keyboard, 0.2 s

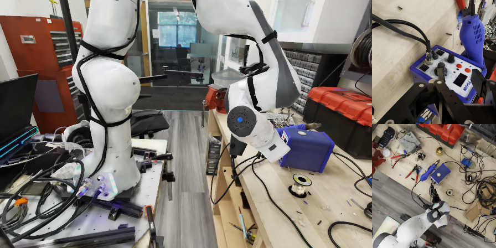R 337 352 579, 60 53 60, 14 -81 57, 43. Camera 465, 1 44 90, 100 -3 0

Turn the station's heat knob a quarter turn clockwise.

> a4 r7 s3 k2 z41
